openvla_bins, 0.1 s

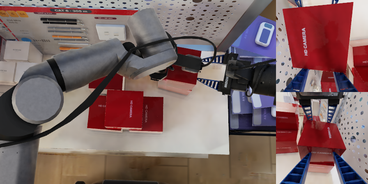R 194 -67 874, -87 -17 47, 19 -98 1, 51. L 70 -87 870, 17 6 98, -18 98 -3, 51. Camera 994, 0 -19 -98

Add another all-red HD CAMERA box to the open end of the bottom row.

128 127 125 128 128 128 126 128 128 125 128 128 128 126
